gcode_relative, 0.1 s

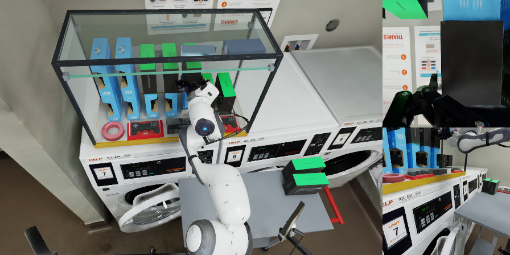R 804 -102 293, 97 7 -22, -7 100 1, 85. Camera 4 -12 1028, 58 -8 -81, -5 -100 7

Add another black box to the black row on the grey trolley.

G91 G1 X0.0 Y0.0 Z0.0 A0.1 B-0.2 C0.0 S76.7
